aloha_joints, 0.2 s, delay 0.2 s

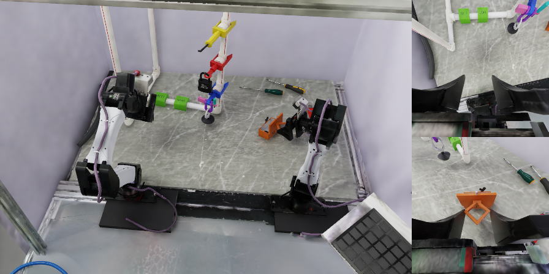R joints -18 92 34 11 -65 -44, 339 -263 77, 56 77 -29, 81 -58 0, 64. L joints -2 44 58 -59 7 8, 201 277 232, 70 -16 -69, -23 -97 -1, 69. Camera -740 -45 1165, 67 7 -74, 9 -100 -1
[-0.034, 0.771, 1.017, -1.031, 0.131, 0.133, 0.80, -0.313, 1.608, 0.600, 0.198, -1.136, -0.764, 0.74]

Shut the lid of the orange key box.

[-0.034, 0.771, 1.017, -1.031, 0.131, 0.133, 0.80, -0.148, 1.555, 0.852, -0.331, -0.776, -0.865, 0.27]
